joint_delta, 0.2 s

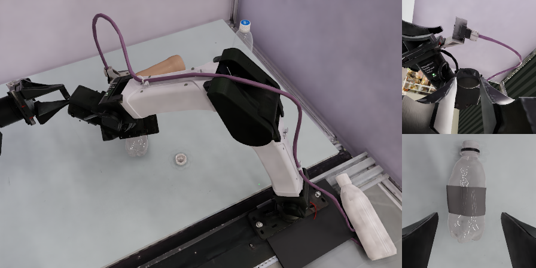R joints 47 117 90 -45 37 58, 354 -37 79, 62 -23 -75, -30 -95 5, 85. L joints -6 114 67 43 77 -113, 394 87 234, 11 -99 -1, 44 4 90, 29. Camera -119 -2 700, 50 -25 -83, -44 -90 0

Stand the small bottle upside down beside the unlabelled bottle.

R493492498527539501501 L504496502502500502471
